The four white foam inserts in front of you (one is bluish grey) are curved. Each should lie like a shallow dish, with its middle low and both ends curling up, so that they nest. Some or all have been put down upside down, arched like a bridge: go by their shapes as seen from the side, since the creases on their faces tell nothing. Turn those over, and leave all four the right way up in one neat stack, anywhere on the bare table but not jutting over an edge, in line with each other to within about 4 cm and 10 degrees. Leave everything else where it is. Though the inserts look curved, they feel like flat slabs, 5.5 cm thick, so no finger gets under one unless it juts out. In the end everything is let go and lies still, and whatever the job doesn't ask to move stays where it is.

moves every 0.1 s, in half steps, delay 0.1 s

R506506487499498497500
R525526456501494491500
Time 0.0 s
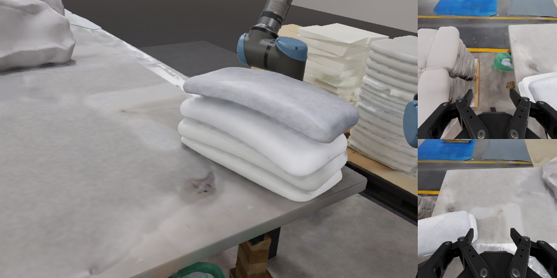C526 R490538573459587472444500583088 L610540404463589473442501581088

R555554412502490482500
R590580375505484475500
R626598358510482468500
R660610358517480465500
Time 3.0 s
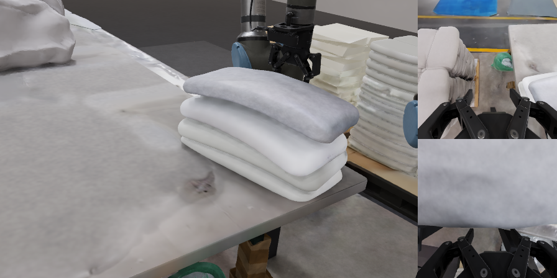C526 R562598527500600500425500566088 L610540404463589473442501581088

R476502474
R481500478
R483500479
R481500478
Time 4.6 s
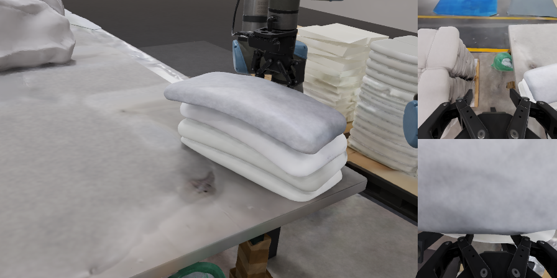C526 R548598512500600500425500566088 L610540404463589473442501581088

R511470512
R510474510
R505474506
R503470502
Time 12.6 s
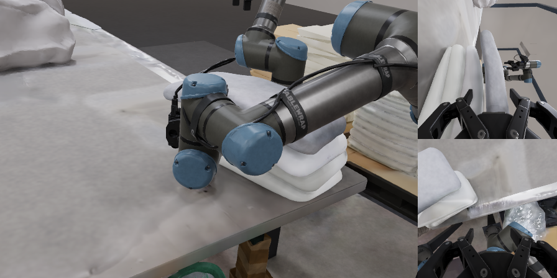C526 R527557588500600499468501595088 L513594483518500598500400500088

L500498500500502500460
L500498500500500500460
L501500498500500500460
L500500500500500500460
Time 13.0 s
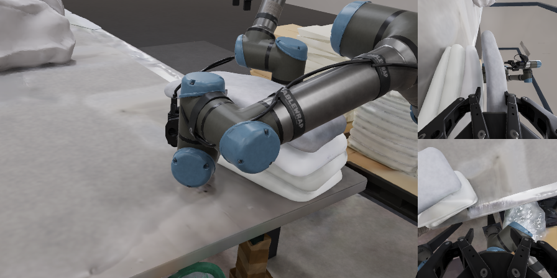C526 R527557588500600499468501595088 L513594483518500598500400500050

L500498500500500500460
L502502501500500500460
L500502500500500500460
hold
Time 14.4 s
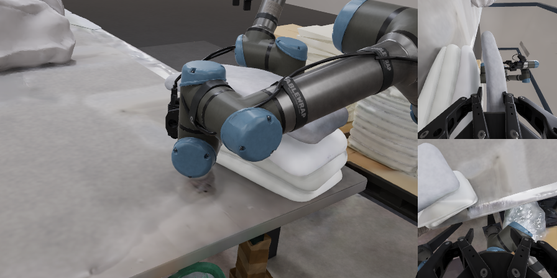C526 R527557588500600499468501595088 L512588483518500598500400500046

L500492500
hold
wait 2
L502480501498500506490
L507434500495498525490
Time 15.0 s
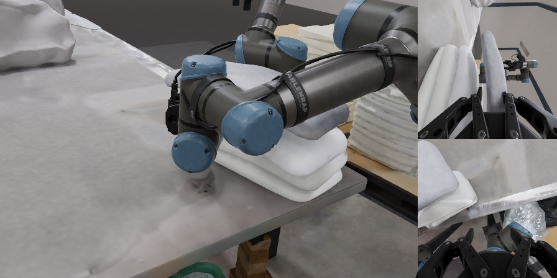C526 R527557588500600499468501595088 L513586483518500598500400500046

L518372502489498548490
L532318507483500571490
L548290516481502581490
L562286526477504586490
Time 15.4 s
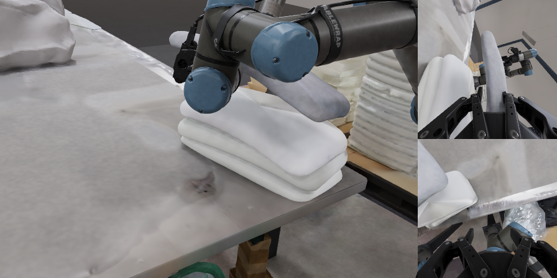C526 R527557588500600499468501595088 L516562484516513598532405508046

L572306530479504580490
L565344530482504565490
L547400520489502541490
L520456509495502518490
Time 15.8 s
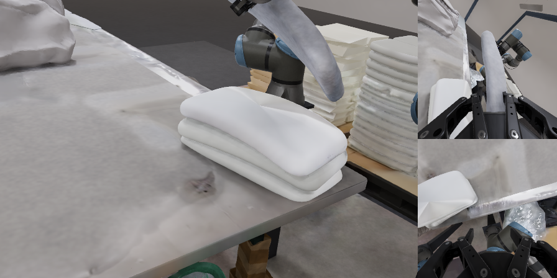C526 R527557588500600499468501595088 L528529489508531595571432517046

L504490501
hold
hold
L497504501
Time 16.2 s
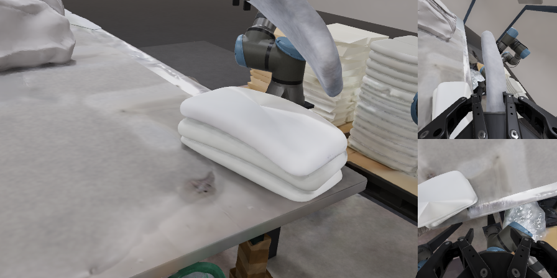C526 R527557588500600499468501595088 L530525490507533594575436517046

L497504501
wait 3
L497502498499500504490
L490506493496500517490
L480510484490504536490
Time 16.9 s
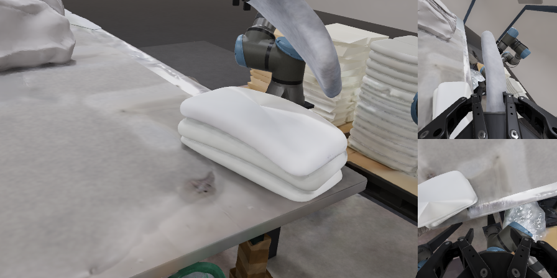C526 R527557588500600499468501595088 L529526489506534594576437517046

L470510477483506554490
L463508470478510565490
L458504466475510572490
L453496463472514576490
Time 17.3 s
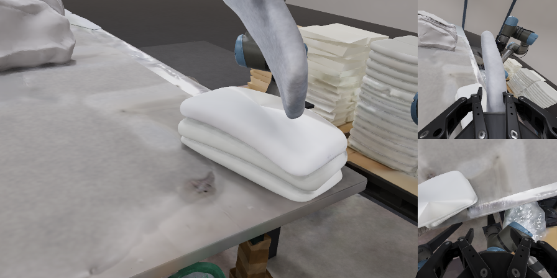C526 R527557588500600499468501595088 L523528485497544590593468519046

L453488463470514576490
L456482465471514570490
L464480471474512560490
L473482476480510547490
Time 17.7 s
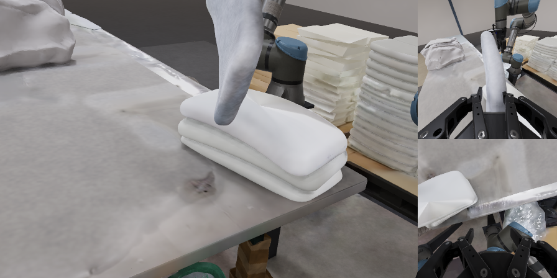C526 R527557588500600499468501595088 L515526479482555581598515512046

L486486485487506530490
L495492494493504514490
L500496500
hold
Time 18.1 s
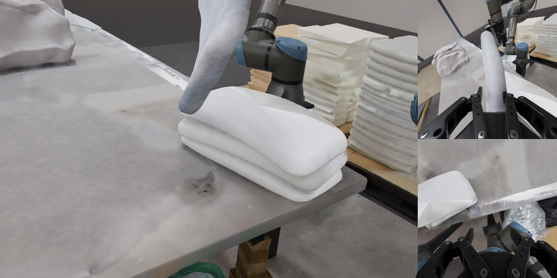C526 R527557588500600499468501595088 L512524476475557578594533506046

hold
hold
L490506493501500503490
L463526480500502510490
L422556459501504520490
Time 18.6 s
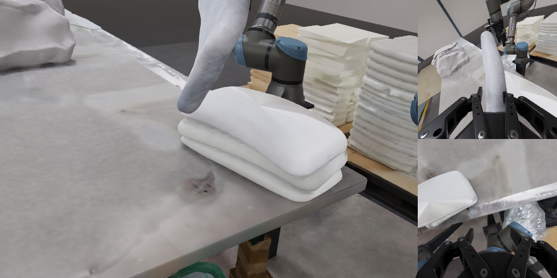C526 R527557588500600499468501595088 L511525476474558578594534505046

L386588439500508532490
L361616424499510540490
L348640418497512547490
L346664414495512553490
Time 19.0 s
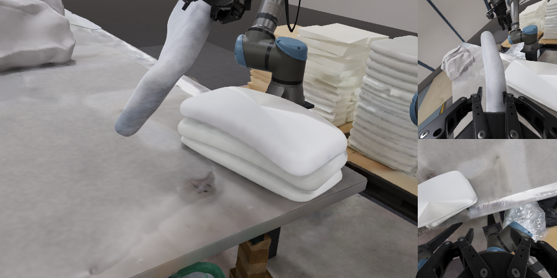C526 R527557588500600499468501595088 L490541465467552579585553501046

L356680416496512555490
L371692419495510557490
L392694431494510554490
L413686443491508552490
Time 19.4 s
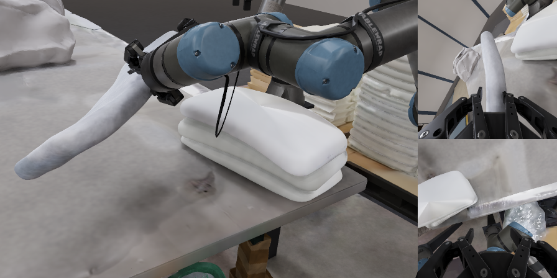C526 R527557588500600499468501595088 L465574450457541580562578493046

L437668454492508548490
L456644465493506539490
L473612476496506531490
L485568487496502519490
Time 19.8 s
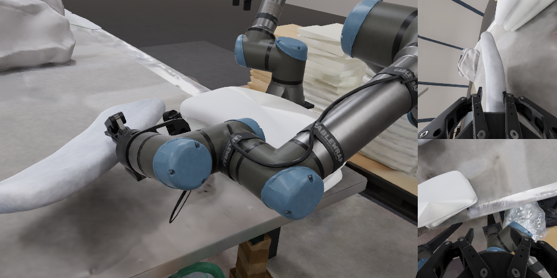C526 R527557588500600499468501595088 L454604442450532581537592487046

L495530494499500509490
L499506497
hold
hold
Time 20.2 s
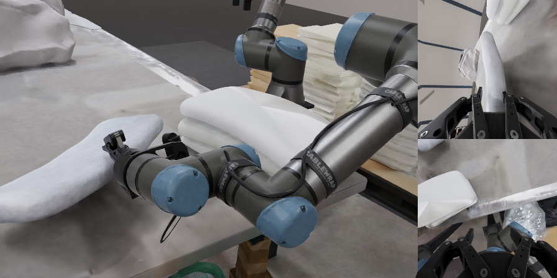C526 R527557588500600499468501595088 L453610441449530581531594485046

hold
L498512503
L496524509
L494530513
L495530514
L495530514
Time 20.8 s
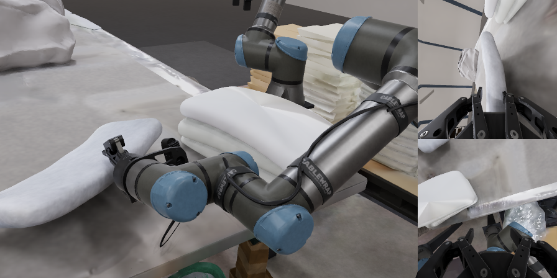C526 R527557588500600499468501595088 L452614442449529581531594486046

L495530514
L496532509498500496540
L497532505496500492540
L496530502495500489540
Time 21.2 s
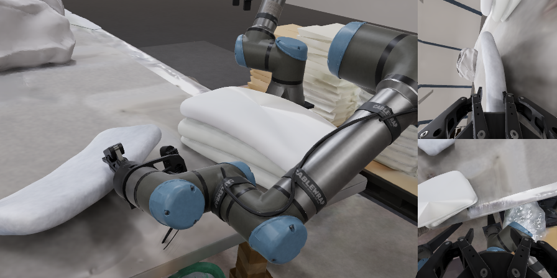C526 R527557588500600499468501595088 L451619444449531581533593485050

L496530502495500489533
L496532502495500489520
L497532501494500491507
L508518496
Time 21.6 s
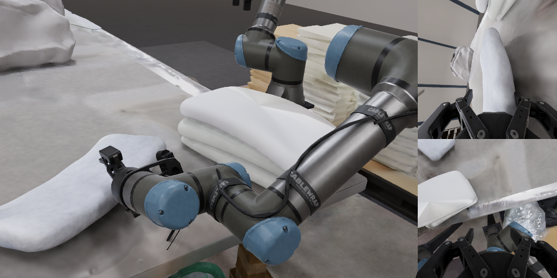C526 R527557588500600499468501595088 L451625444451536579539591482088

L521508490
L531500487
L529494486
L526494486
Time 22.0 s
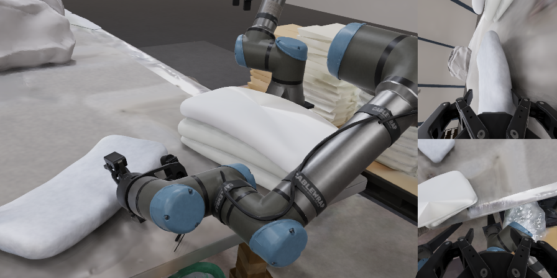C526 R527557588500600499468501595088 L454627443452538579540590481088

L527496485
L529496486
L529496486
L518496491
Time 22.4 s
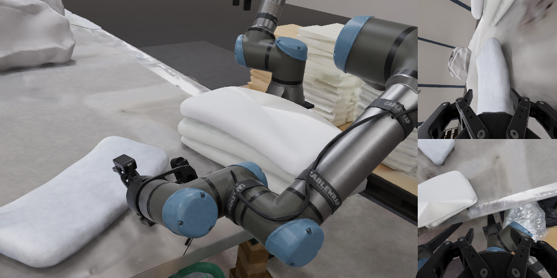C526 R527557588500600499468501595088 L459627441452538579540590482088

L516488491
L517480490
L523474487
L520478489
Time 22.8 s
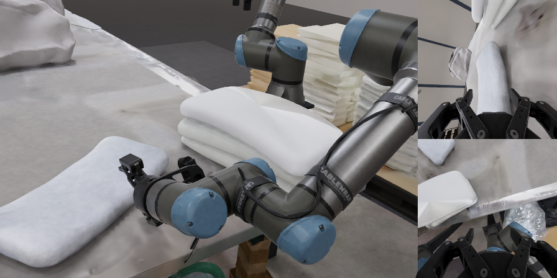C526 R527557588500600499468501595088 L463625439452538579540590482088

L515476493
L511472495
L511466495
L511466495
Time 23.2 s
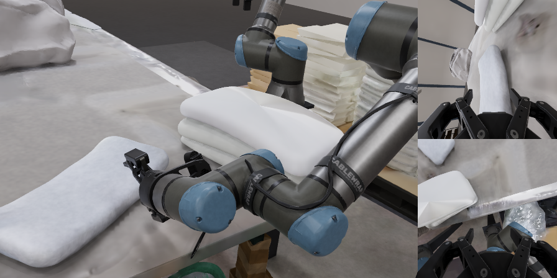C526 R527557588500600499468501595088 L466621438452538579540590482088

L505478496
L502488497
hold
hold
